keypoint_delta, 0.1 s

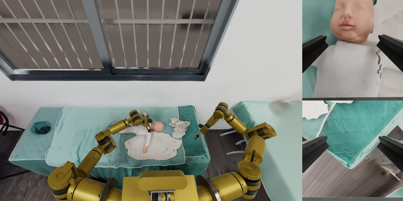R 434 1135 520, -6 100 6, 75 0 66, 90. L 25 1188 637, 38 90 21, 16 16 -97, 91. Camera 1286, 1 78 62, 100 -1 0

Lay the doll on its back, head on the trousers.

R500500500496500497503500503 L494490500499500507502498497
